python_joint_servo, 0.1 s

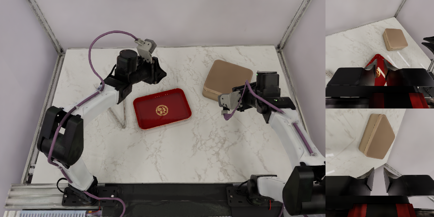R joints 2 70 52 -30 -10 -101, 355 -293 179, 67 21 -71, 68 22 70, 30. L joints -25 99 70 7 18 -11, 431 36 202, 66 -66 -35, -59 -75 30, 22. Camera -169 7 955, 50 3 -86, 0 -100 -3
right.servo_j([0.028, 1.214, 0.914, -0.515, -0.175, -1.762])
right.gripper.move(0.030)
left.servo_j([-0.439, 1.720, 1.218, 0.119, 0.315, -0.192])
left.gripper.move(0.022)

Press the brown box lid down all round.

right.servo_j([0.009, 1.139, 0.863, -0.580, -0.273, -1.869])
